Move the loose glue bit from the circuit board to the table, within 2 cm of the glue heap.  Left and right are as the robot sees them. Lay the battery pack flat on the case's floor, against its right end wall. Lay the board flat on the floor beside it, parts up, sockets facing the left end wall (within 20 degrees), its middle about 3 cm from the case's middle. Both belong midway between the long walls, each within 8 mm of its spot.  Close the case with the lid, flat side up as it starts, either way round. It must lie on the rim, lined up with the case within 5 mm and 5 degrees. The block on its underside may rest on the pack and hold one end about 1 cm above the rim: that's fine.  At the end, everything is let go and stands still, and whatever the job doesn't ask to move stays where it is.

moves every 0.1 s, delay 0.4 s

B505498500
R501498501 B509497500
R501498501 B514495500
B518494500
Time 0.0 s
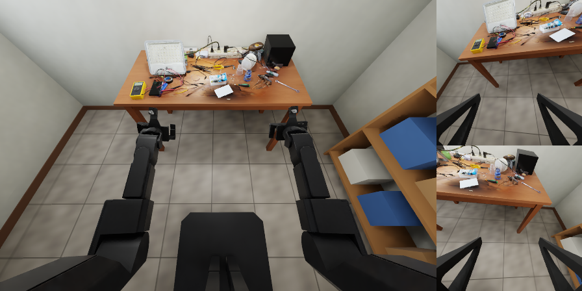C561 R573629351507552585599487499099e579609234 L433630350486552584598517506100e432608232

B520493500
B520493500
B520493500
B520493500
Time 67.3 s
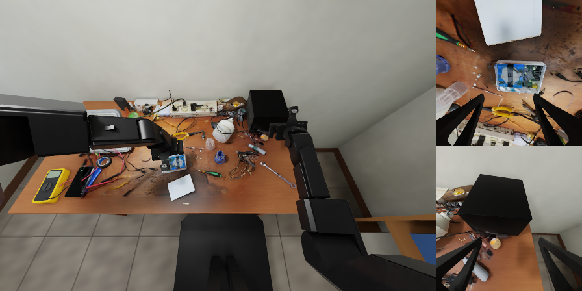C560 R575627352509552585599487498099e580607235 L449647320510599503403511477086e402543293

L497498493498481497500
L497498493498480498500
L498497494499480498500
L498497493499481498500
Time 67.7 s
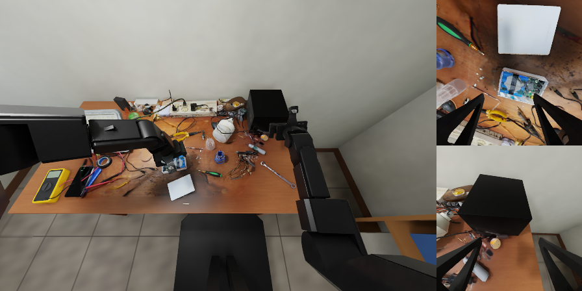C560 R575627352509552585599487498099e580607235 L453648316514599501411513456086e400547290

L496498492498481498500
L496498493498481498500
L495498493498481499500
L496498493499481499508
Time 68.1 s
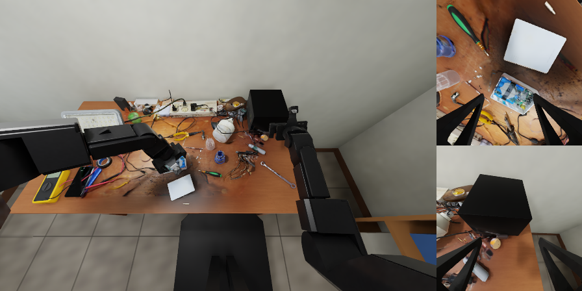C560 R575627352509552585599487498099e580607235 L454648311517599501427513433086e396552284

L496498492499481499508
L496498490498482499505
L497498490498482499500
L498497491498481498500e490509477
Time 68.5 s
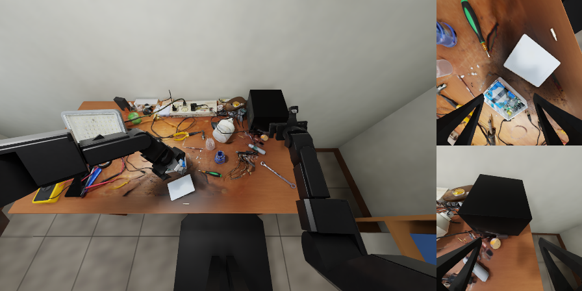C560 R575627352509552585599487498099e580607235 L455648306519598501447511416087e393557277

L498497490498482498500e491509476
L498498490498481498500
L498497492499482499500
L498497493499482499500
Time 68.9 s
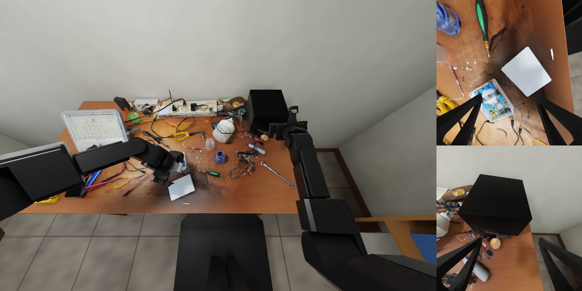C560 R575627352509552585599487498099e580607235 L456648301521598502471508404093e390561270

L499497492498482498500
L498498493498482498500
L497499494499481499500
L499503492498483499508
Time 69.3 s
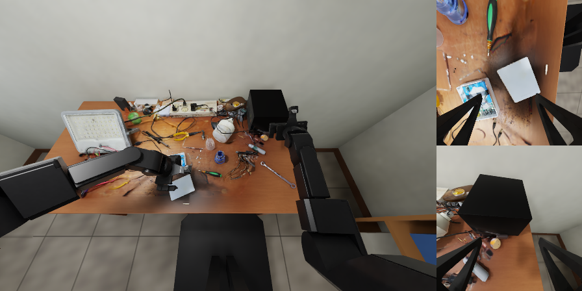C560 R575627352509552585599487498099e580607235 L457648296523597504498504400093e388564262

L502506489498486498508
L500504495499492500505
L498505499500497500500
L499507506
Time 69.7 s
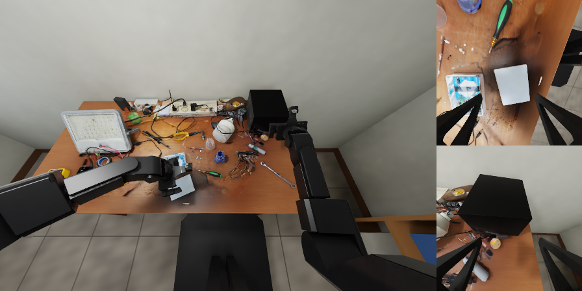C560 R575627352509552585599487498099e580607235 L459649293525597507524500403095e386567256

L497510505502498501500
L494513504501497502500
L492512502501497502500
L492512504501498503500
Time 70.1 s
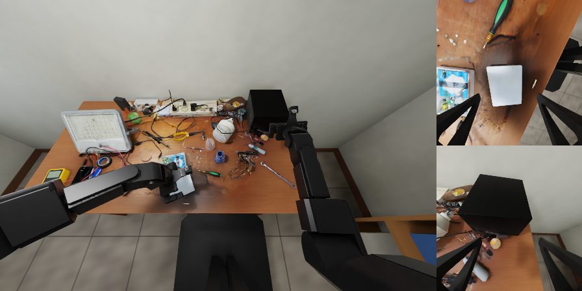C560 R575627352509552585599487498099e580607235 L460651289526596507533498406100e387569252

L493511503500498502500
L493511504501498502500
L492509504501498502500
L492506503
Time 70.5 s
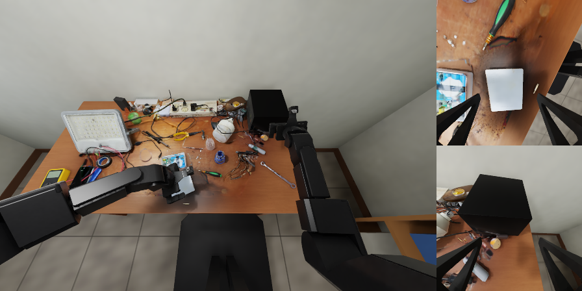C560 R575627352509552585599487498099e580607235 L461654289526596508535499406100e388571252

L493504504
L493503504
L493503504
L493503504
